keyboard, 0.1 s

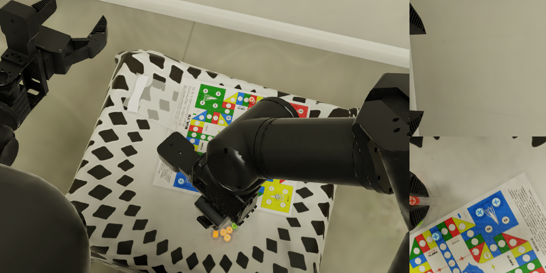R 31 939 207, 0 100 0, 68 0 73, 10. L -219 784 554, 37 27 89, 92 0 -39, 94. Camera 967, 0 93 36, 100 0 0

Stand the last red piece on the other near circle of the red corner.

R> a2 r2 w1 x6
